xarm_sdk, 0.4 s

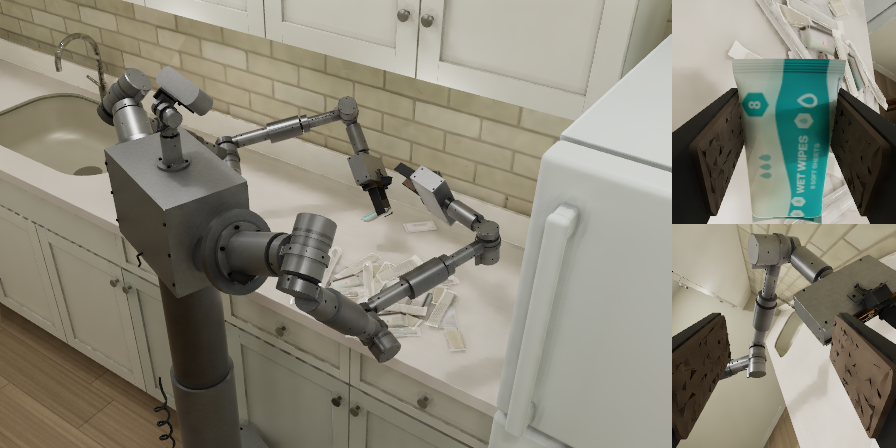R 552 -44 303, 1 100 1, 50 0 -87, 51. L 575 61 131, -15 -75 -64, -78 -31 54, 39. Camera -553 -1268 1275, 48 67 -56, 81 -59 0
right.set_servo_cartesian([551.9, -44.3, 303.0, -89.4, -30.1, -0.8])
right.set_gripper_position(561)
left.set_servo_cartesian([575.0, 60.5, 131.3, 139.6, -32.8, -43.4])
left.set_gripper_position(429)

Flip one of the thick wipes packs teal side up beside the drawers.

right.set_servo_cartesian([549.4, -40.1, 300.3, -89.6, -29.7, -0.4])
right.set_gripper_position(557)
left.set_servo_cartesian([640.9, 224.6, 77.0, 175.9, -5.8, -69.2])
left.set_gripper_position(384)
